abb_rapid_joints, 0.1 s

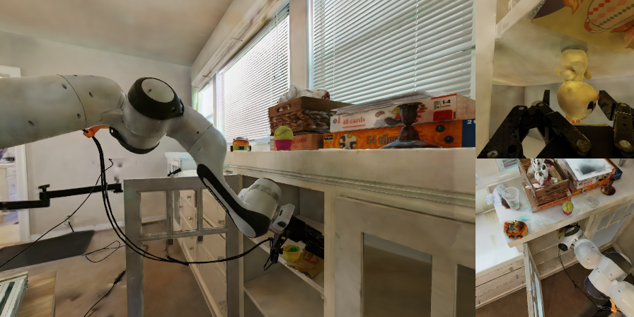R joints 16 68 -35 -79 -79 154 140, 784 -223 68, 50 -75 -44, 84 55 1, 69. Camera 176 -477 388, 65 76 -4, 76 -65 -2
MoveAbsJ [16.1,68.0,-34.8,-78.7,-79.2,154.3,139.6], vmax, fine, tool0;
g_MoveTo 69.3;

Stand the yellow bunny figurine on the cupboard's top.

MoveAbsJ [15.8,68.0,-34.7,-78.4,-79.1,155.1,138.2], vmax, fine, tool0;
g_MoveTo 28.9;
